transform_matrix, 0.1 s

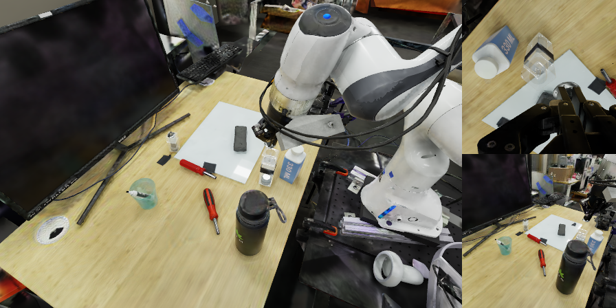R 362 99 258, 17 -19 -97, 71 70 -1, 9. Camera 270 560 717, 28 -61 -74, -91 -41 0
matrix: -0.682 0.711 0.171 0.362 0.685 0.703 -0.190 0.099 -0.256 -0.012 -0.967 0.258; gripper: 0.009

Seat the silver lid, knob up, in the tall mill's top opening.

matrix: -0.680 0.711 0.177 0.364 0.687 0.703 -0.184 0.060 -0.256 -0.004 -0.967 0.235; gripper: 0.000
